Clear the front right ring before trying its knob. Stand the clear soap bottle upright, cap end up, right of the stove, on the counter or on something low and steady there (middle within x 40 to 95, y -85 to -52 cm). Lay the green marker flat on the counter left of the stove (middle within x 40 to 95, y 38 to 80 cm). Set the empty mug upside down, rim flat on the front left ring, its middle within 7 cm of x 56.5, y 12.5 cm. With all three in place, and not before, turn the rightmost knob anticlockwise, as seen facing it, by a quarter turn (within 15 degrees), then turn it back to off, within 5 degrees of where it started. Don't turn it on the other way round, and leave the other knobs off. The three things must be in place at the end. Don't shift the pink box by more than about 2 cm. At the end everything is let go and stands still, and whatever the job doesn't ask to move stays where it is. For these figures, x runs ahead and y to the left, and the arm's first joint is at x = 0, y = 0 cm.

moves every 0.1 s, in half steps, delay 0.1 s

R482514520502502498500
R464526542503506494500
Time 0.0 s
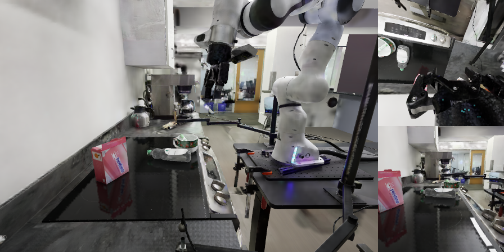C515 R519519400485598485522489403089e638431454

R454534555503508494500
R439540567505508491500
R433540570505506491500
R427538571507506491500
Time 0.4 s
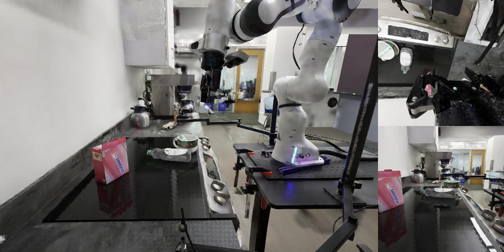C515 R515524407488598487516489402089e634430453

R440526553505504493500
R437526551505504493500
R436528554505504493500
R431532564505504491500
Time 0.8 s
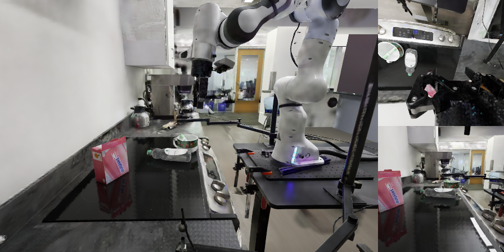C515 R508530416491599489512490401089e624429452

R442526553505502493500
R440528555505502493500
R438530557505504491500
R433534566505504491500
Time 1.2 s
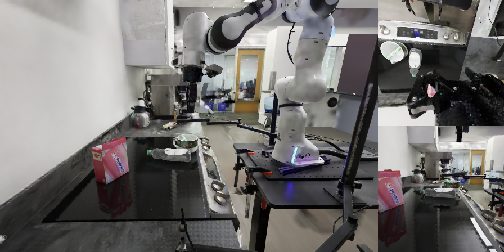C515 R501535424495599491508491401089e615429452

R444526555503502494500
R442528559505502491500
R438530561505504491500
R433534568505504489500
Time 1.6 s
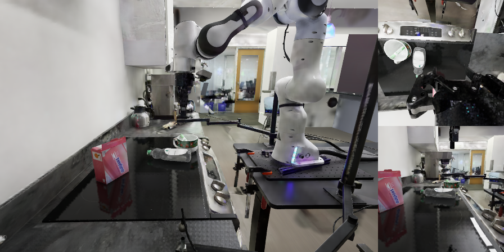C515 R494540432498600492504492400089e606431452

R446526554505504489500
R446530558505502489500
R444530561505504487500
R439532569505504487500
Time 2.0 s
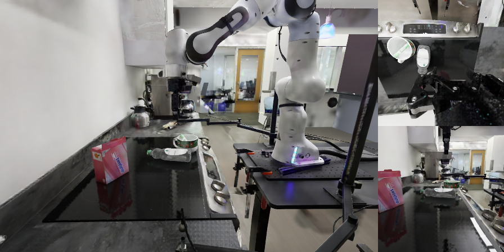C515 R486545439501600493499493400089e597433453

R448524558505502487500
R446528560505502487500
R444532561505502487500
R437534569505504487500
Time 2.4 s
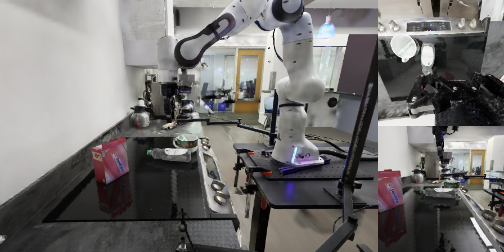C515 R480550447505600494495495400089e587437454

R448528558503502490500
R446530560503502488500
R445532563503502488500
R437534569504504485500
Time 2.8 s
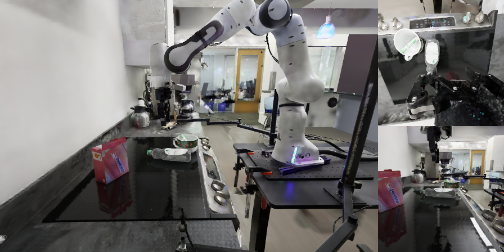C515 R473555455508600495491496400089e578441456

R448526558505502487500
R446530560505502487500
R443534563503502488500
R437538569503504488500
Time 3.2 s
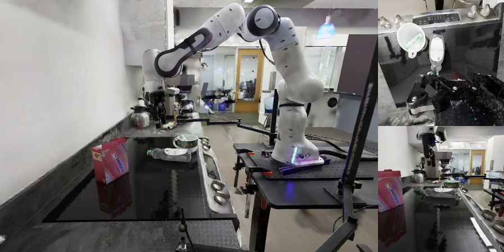C515 R467560463513599495488497401089e569448458

R448530560503502490500
R454540555503502490500
R463546546503500490500
R466546540503500490500
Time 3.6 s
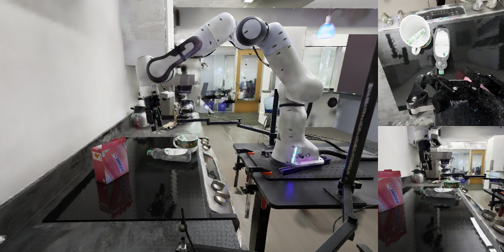C515 R460566471516599495484498401089e561456460

R470542538501500492500
R474532533501500492500
R483526526501498494500
R490520517
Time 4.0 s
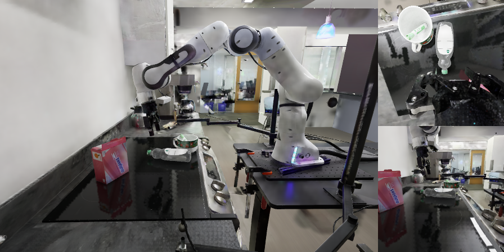C515 R457573475519598495482499402089e556463462

R497518510
R499516510
R499514508
R499516508
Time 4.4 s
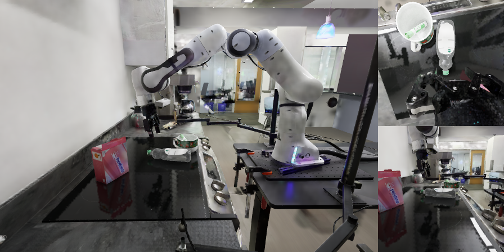C515 R457576475521598495482499402089e554465462

R499516508
R497512508
R495508509
R495504509
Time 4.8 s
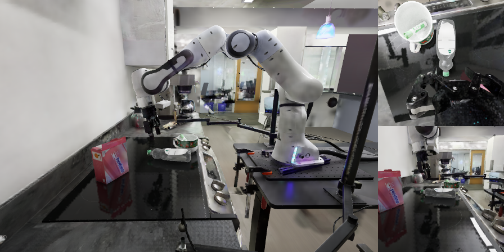C515 R458578475521598495482499402089e553466462

R495502509
R495500509
R495500509
R495500509
R497500508
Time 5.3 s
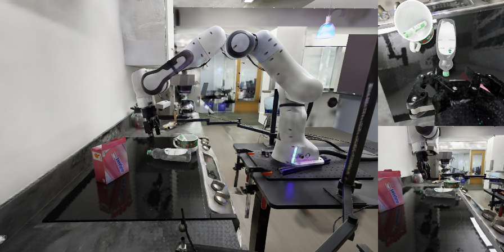C515 R457578476521598495483499401089e553466462

R497500506
R496500504
hold
hold
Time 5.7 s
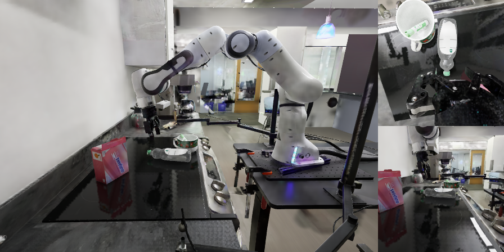C515 R457578476521598496484499401089e553466462

hold
hold
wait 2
R508526499
R514554498
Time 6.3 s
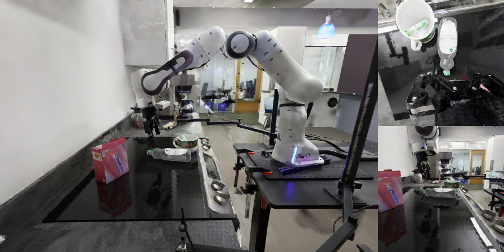C515 R457579477521598496484500401089e553467462

R520580498
R524590495
R526582495
R525566493
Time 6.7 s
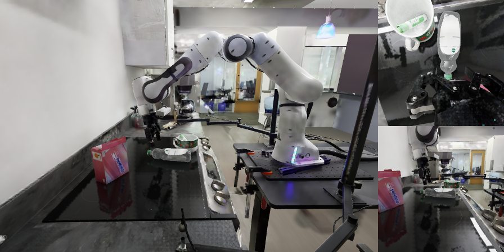C515 R458589477521598496484500401089e551470463

R521550494
R519536492
R517528492
R515522492
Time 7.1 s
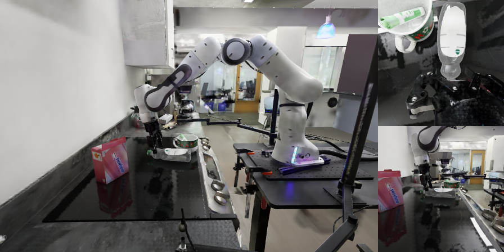C515 R460598477522598497484500401089e549473463

R515520492
R515520492
R515520492
R515520490
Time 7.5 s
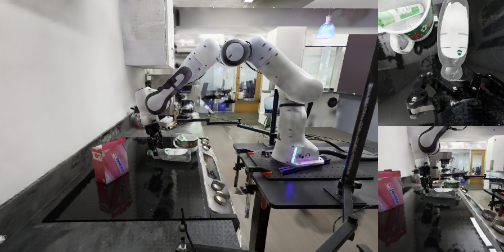C515 R461601477522598497484500401089e549474463

R513516490
R511510491
R511504491
R511500493
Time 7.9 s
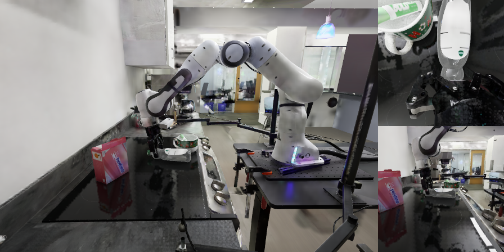C515 R461603477522598497484500401089e548475463

R509500493
R511500493
R511498493
R509496493
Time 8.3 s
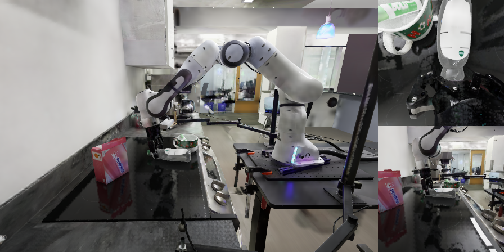C515 R461604477521598497484500401089e548475463

R507492493
R505490493
R504490496
R502494496
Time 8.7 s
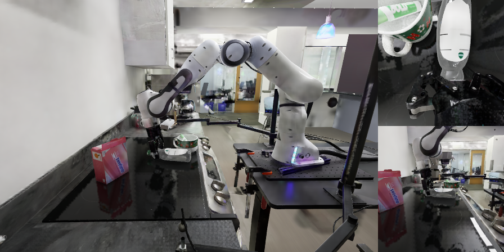C515 R462603476521598497484500401089e549474463

hold
hold
R498504498
R498504500
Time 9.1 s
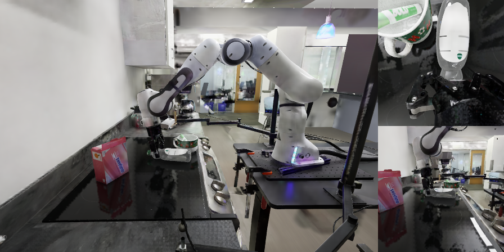C515 R463603476521598497484500401089e549473462

R498502500
R498502500
R498502500
R498502502
R498502502
R498502502
R498502502
R498502502
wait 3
R498502498
R498502498
R498502498500500500460
R498502498500500500460
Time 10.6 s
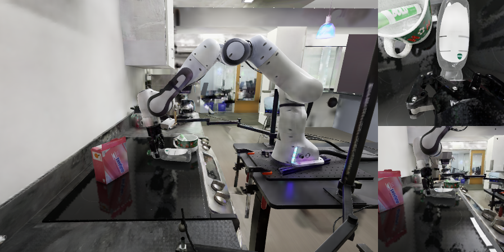C515 R463603476521598496484500401087e549473463

R498502500500500500460
R498502500500500500460
R496500500500500500460
R498502500500500500460
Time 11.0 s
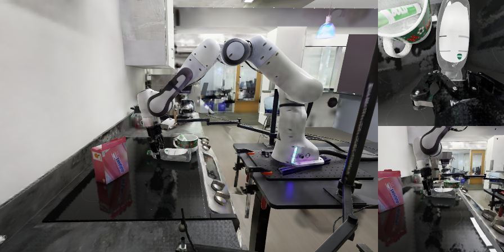C515 R463603476521598496484500401063e549473463

R498502500500500500460
R498502500500500500460
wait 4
R504466496
R511430493
R521384488
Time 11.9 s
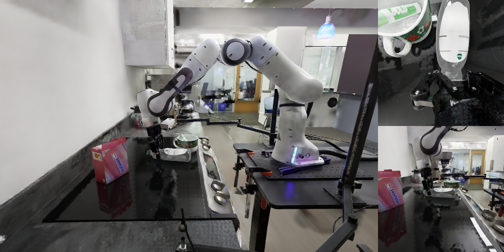C515 R462602476521598496484500401062e550472463

R532346484
R550324496500498500490
R554362500
R566368513502496502490
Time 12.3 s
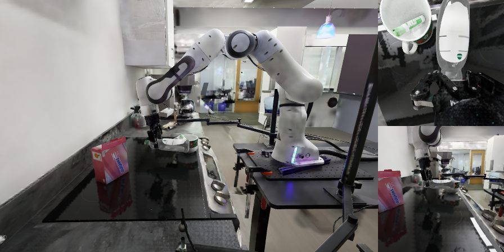C515 R461585475518598496484499401062e554465462

R575380542503492506490
R582380571505488511490
R590378599506486515490
R577408578506490513490
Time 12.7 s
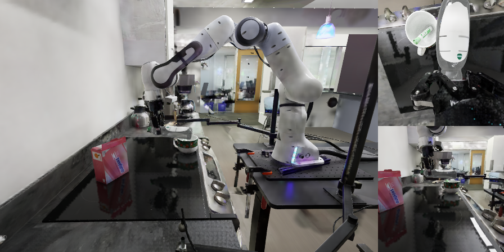C515 R465569480513599496488498401062e564454463

R577412580506488515490
R576414582506486517490
R577406594506482521490
R582398606507482523490
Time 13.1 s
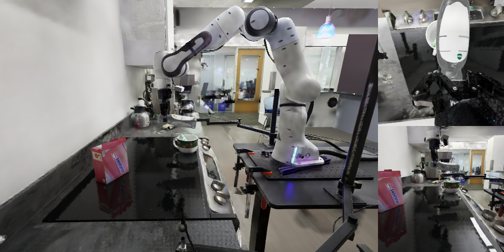C515 R471556494505600497494498400062e575444465

R587392609505482526490
R588394605501484528490
R588398599499484530490
R587404595498484532490
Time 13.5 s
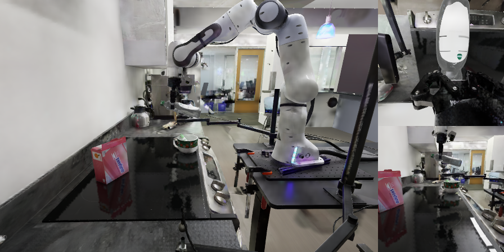C515 R478542513492600499503499400062e587438467

R589408593498484534490
R579424576497486530490
R571440558499488526490
R551464524500492518490
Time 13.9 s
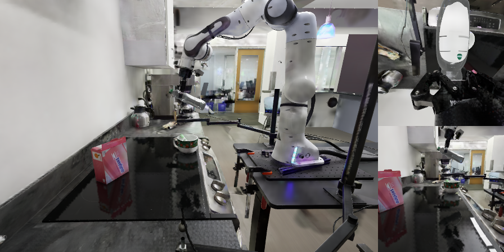C515 R487529530476597497510499400062e598433467

R534482500499496510490
R523494485
R516498482
R516498484
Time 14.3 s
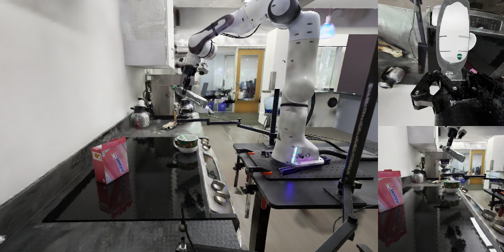C515 R491526533472596496512499401062e603432467

R514496484
R515494486
R511494489
R507494493
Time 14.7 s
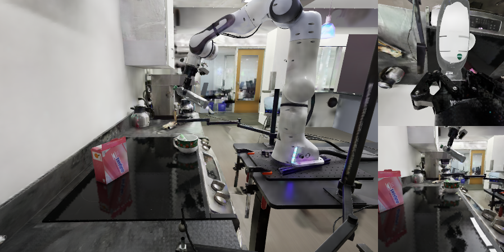C515 R492526532471596496512499401062e604432466

R504498498
hold
R498502504
R498502504
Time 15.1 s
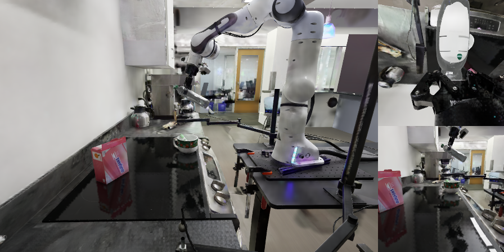C515 R493525531470595496512499401062e606431465

R496502504
R496502502
R496502502
R496502502
R496502502
R496502504
R496502504
R496502504
R496500502
R496498502
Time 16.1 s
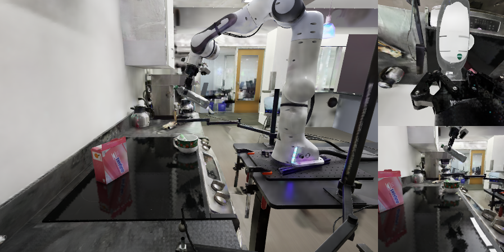C515 R493525531471595496512499401062e605431465

R496496502
R496496502
hold
hold
hold
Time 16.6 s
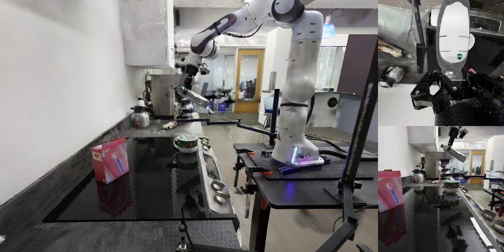C515 R492525531470595496512500401062e605431466

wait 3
R512488515498496504490
R522476534499494510490
R532462555498492516490
R544454568496492521490
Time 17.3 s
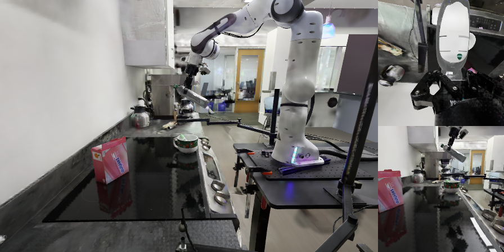C515 R493524534468594495514500401062e605432466

R548446571497492525490
R542456548496494519490
R536464550496492519490
R532470555494492523490
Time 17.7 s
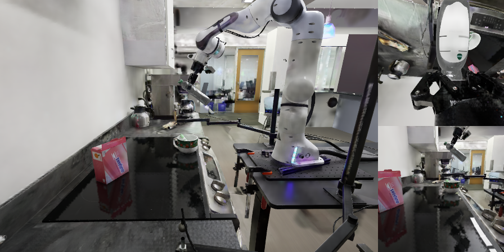C515 R498518546457590493517500401062e608431467

R532474569493492525490
R529482557494494519490
R519498566494494521490
R508510572494494523490
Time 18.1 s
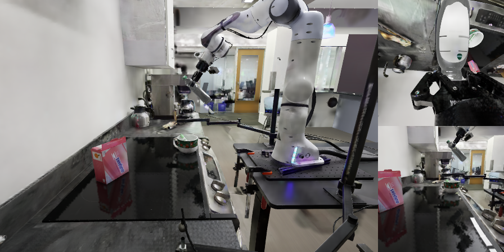C515 R503514555447584489520500402062e608432470

R503520584493496527490
R506522570496496519490
R500532572496498519490
R492538571494498519490
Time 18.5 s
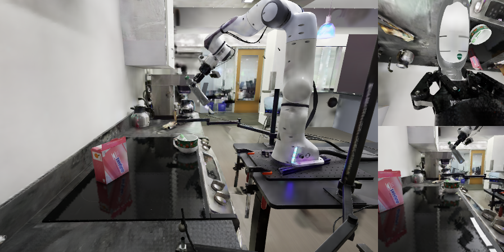C515 R504515565436576486521500402062e604434475

R489546578493498523490
R493540565494500517490
R494548569494500517490
R490548572494500519490
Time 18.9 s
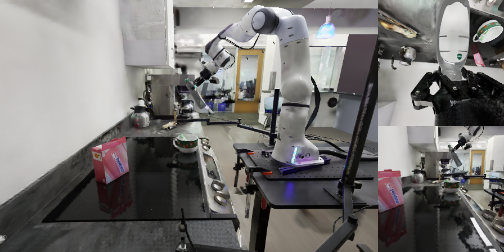C515 R502521575428568485521500402062e597438482

R487552578494500523490
R491544563494500519490
R491552563494500519490
R487556564493500523490
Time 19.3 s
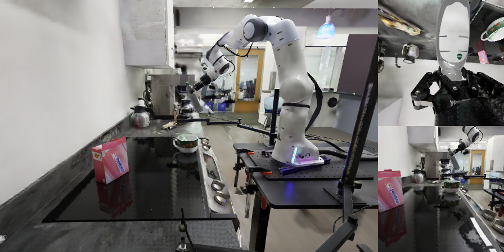C515 R501527584421559484520501402062e591444491

R484562570493500527490
R490552557494500521490
R492564553493500523490
R491568547491500527490
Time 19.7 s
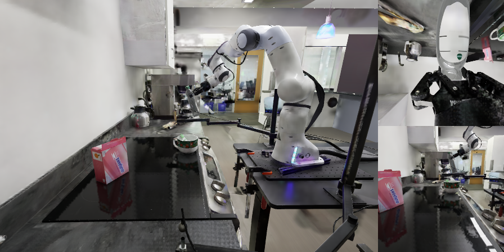C515 R499535593415549483520501402062e587452500

R489576547491500531490
R496562537493500523490
R499570526493500525490
R498572516491500527490
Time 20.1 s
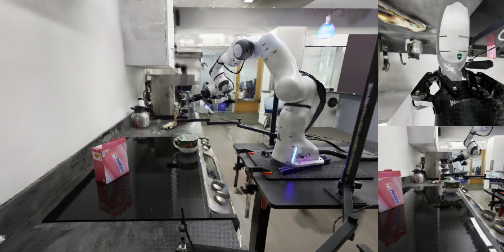C515 R498545598409537482520501402062e586462509

R497574510491500529490
R501564508493500523490
R503558508492500519490
R503544508494498515490
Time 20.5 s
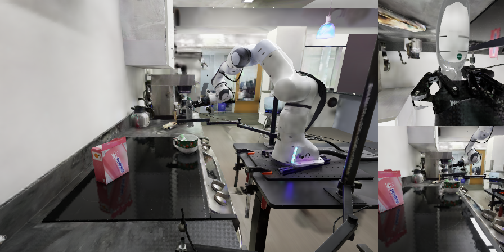C515 R497556599405525481519501402062e586471516

R501536506495498513490
R501530506495500511490
R502528504495500509490
R502524504495500507490
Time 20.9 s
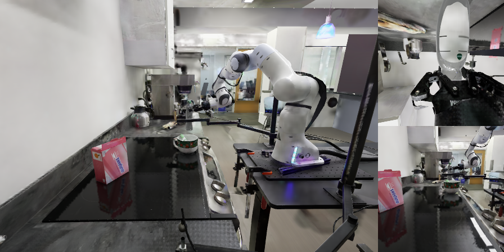C515 R497562600404520481520501402062e586476520

R504522502494500505490
R504520502496500504490
R504518502
R504516502
